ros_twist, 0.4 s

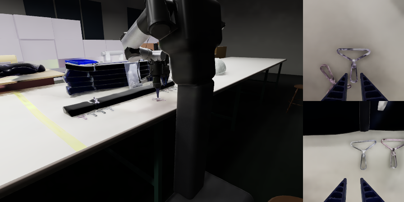R 346 -258 68, 0 0 -100, 1 -100 0, 22. L 272 -87 23, 0 1 -100, 71 -71 0, 21. Camera -503 790 372, 65 -69 -31, -73 -69 -1

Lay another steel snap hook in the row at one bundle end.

right_twist: {linear: {x: 0.000, y: 0.000, z: 0.000}, angular: {x: 0.00, y: 0.00, z: 0.00}}
right_gripper: {position: 0.022}
left_twist: {linear: {x: 0.000, y: -0.001, z: -0.014}, angular: {x: 0.00, y: 0.00, z: 0.00}}
left_gripper: {position: 0.023}
